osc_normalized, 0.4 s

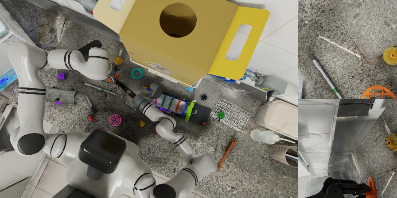R 309 134 133, 29 92 -25, -16 -21 -96, 19. L 330 166 142, 9 16 -98, 84 -54 -1, 18. Camera 216 -84 933, 10 4 -99, 41 -91 0

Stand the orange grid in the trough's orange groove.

[0.019, 0.047, -0.015, 0.000, 0.000, 0.000, 0.36, 0.000, 0.000, 0.000, 0.000, 0.000, 0.000, 1.00]
